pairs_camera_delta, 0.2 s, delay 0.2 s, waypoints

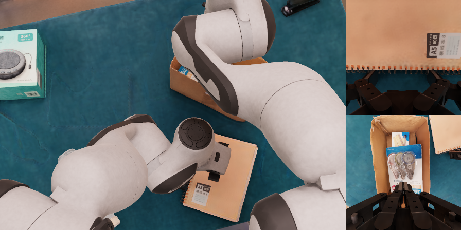R 108 -152 1128, 0 30 95, -51 82 -26, 1. L 44 135 1262, 0 30 95, -29 91 -29, 85. Camera 1252, 0 -30 -95

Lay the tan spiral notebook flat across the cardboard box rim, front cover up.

R: position x=+0 y=-1 z=+0 rotation rx=-0.3 ry=-0.7 rz=-0.4 grip=-1 | L: position x=+50 y=+28 z=-10 rotation rx=-0.2 ry=-2.2 rz=-6.9 grip=+1
